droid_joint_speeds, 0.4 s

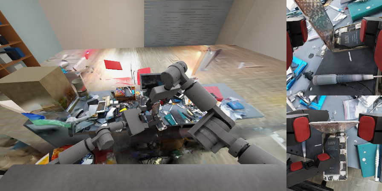R joints 166 -115 56 47 21 -99 -154, 699 -102 149, 36 13 -92, 33 -94 0, 53. L joints -99 -90 144 -84 -7 22 24, 665 -90 64, 55 -74 -38, -82 -39 -42, 106. Torso joints 532. Base. Camera 131 1 756, 75 0 -66, 0 -100 0

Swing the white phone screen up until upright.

[0.00, 0.00, 0.00, 0.01, -0.01, 0.00, 0.00, 0.04, -0.01, 0.00, 0.00, 0.00, -0.01, 0.00, 0.00, 0.00, 0.000, 0.000, 0.000, 0.000]
